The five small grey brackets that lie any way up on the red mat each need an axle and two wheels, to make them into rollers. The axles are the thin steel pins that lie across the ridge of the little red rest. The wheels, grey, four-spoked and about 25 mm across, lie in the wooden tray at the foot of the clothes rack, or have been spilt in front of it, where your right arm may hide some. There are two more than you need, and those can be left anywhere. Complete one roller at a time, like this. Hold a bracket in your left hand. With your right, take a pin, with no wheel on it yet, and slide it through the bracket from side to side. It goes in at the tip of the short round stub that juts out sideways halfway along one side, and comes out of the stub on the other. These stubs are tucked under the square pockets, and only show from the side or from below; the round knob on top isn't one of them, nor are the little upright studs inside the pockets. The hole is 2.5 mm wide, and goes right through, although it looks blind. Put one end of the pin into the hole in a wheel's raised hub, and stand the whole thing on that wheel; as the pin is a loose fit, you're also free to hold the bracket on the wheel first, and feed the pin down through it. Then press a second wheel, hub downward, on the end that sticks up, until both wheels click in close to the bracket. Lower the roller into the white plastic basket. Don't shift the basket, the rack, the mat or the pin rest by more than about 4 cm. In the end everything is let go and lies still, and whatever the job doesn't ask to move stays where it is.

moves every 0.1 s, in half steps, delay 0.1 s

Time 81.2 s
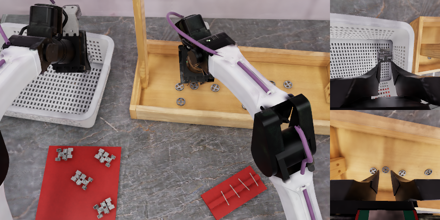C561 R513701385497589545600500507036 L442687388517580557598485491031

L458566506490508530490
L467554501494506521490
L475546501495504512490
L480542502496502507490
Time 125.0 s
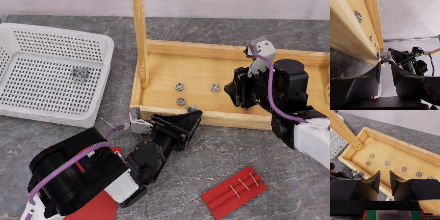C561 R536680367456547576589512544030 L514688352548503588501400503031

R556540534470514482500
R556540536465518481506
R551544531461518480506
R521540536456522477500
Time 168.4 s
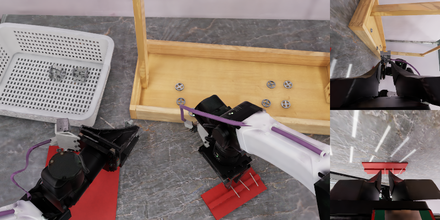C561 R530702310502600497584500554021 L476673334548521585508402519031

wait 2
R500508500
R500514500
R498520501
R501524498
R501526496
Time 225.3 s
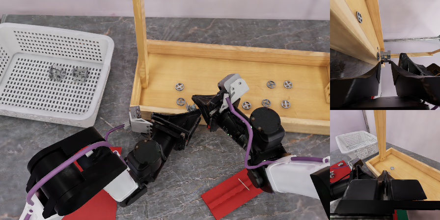C561 R511672352435505575576501566000 L513688352548504588501400504031

hold
hold
hold
hold
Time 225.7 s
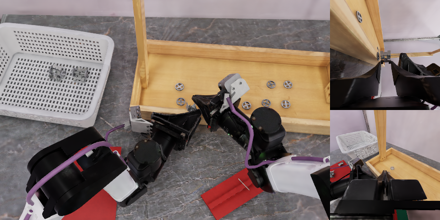C561 R511672352434505575575501566000 L514688352548504587501400504031

hold
hold
R504500501
R504500501
R504500501
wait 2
L498504501
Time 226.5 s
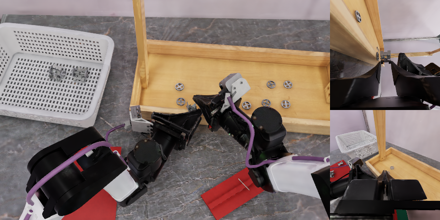C561 R511672353434506575575501566000 L514687352549504587500400504031

R499496498 L498504501
R499496498 L498504501
R499496498 L496504501
R499496498 L498504501
R499496498 L498504501
R499496498 L498504501
R499496498 L498504501
R499496498 L498504499
L498504499
L499504498
L499504498
L499504498
L499504498
L499504498
L499504498
L498504501
L498504501
L498504501
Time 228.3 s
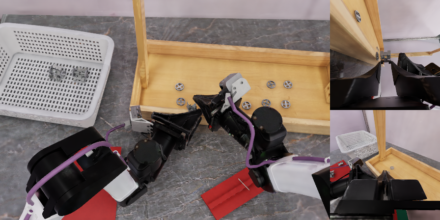C561 R511672352434506575575501566000 L514687352549504587500400504031

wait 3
L498504499
R500502500
R500504500
R501506502
R499506502500502500500
R499508502
R499512502
R501512504
R502510506
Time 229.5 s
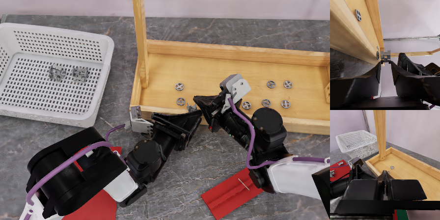C561 R512672352434506575575501566000 L514688352549504587501400504031

R502512506
R502512506
R502512506
R502510506
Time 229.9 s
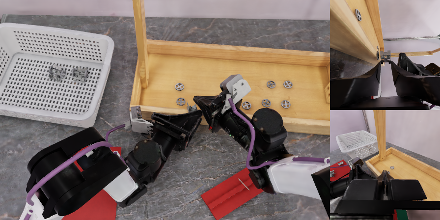C561 R512672352434505575575501566000 L514688352549504587501400504031

R502510506
R504508505
R504506505 L501496502
R503506503 L502494501
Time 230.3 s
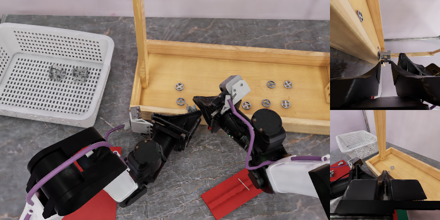C561 R511673352434505575575501566000 L514688352549505587501400505031

R503504503 L502494501
R503504503 L502494501
R503502503 L502494501
L502494499
L502494501
L502494501
L502494501
L502494499
L502494501
L502494499
L502494499
L502496499
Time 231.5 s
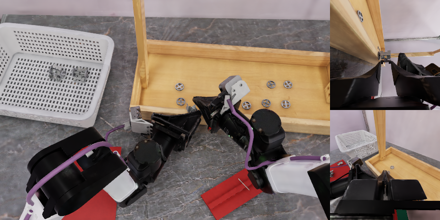C561 R511673352435505575576501565000 L514688352549505587501400505031

L502494499
L502496499
L502496499
R498502501498498499500 L501496502
R498504501 L501496502
R498506501 L501496502
R498504501498498499500
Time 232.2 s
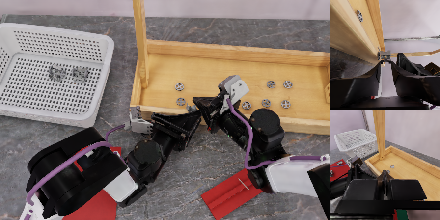C561 R511674352435507576576502565000 L514688352549505587501400505031

R498504501
R498506499
R498504499
R498502499
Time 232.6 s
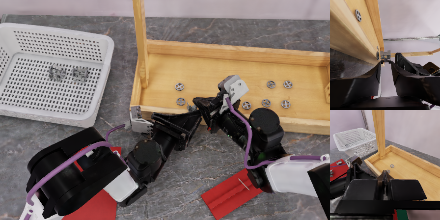C561 R512675353435508576576502565000 L514687352549504587501400504031

hold
hold
hold
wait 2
R498496499
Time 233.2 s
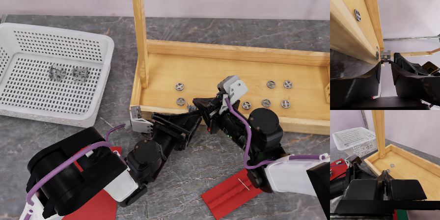C561 R512676353435509576576502565000 L514687352549504587500400504031

R498496499
R498494499
R498494499
R498496499
R498494501
R498494501
R500494500
R500494500
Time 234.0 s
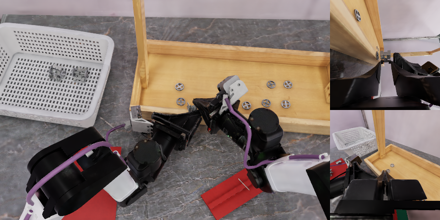C561 R511676353435509575576502565000 L514687352549504587500400504031

R498494501
R498496501
R498496501
R498496501
R498496501
R500496500
R500496500
R500496500
hold
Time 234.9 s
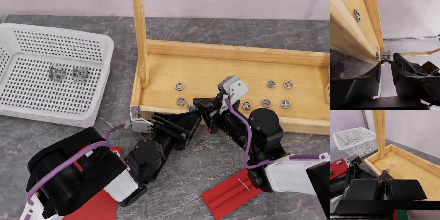C561 R511676353435508575576502565000 L514687352549503587500400504031

hold
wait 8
R500500500500500500514
R500500500500500500510
R500500500500500500508
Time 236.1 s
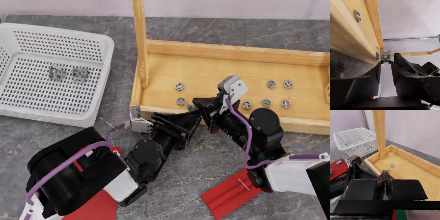C561 R511676353435508575576502565006 L514687352549504587500400504031

L505500494
L506498492
L507498494
L507498494
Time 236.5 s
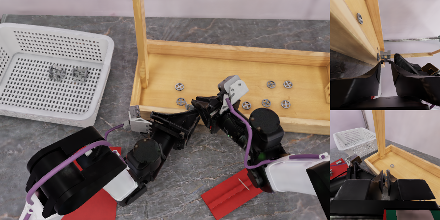C561 R512676353435508575576502565010 L513688353548504588501400504031

L507498494
R507496490 L507498494
R514490483 L503498495
R521486473
R525484465
R509482489488504495529
R491484519479508492529
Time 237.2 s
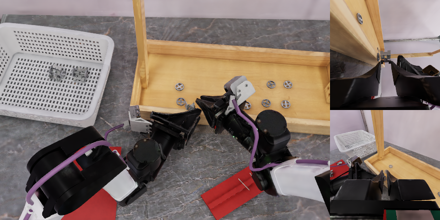C561 R514672351436505577577501564014 L513688353548504588501400504031

R477500544464516485521
R476508559456524484500
R473530552446526480500
R478552546439530478500
